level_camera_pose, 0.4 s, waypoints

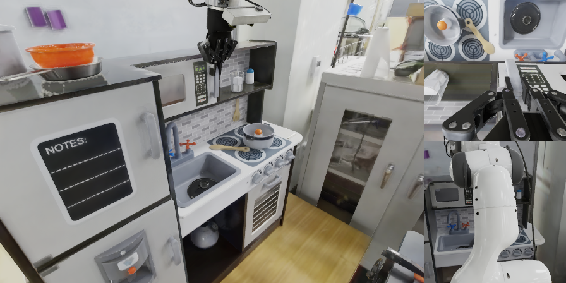R 5 140 687, -13 98 15, -75 0 -66, 18. Camera 458, -1 49 87, 100 3 0
R501535422487598515425500434018

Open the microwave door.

R509535406491598518411500455000
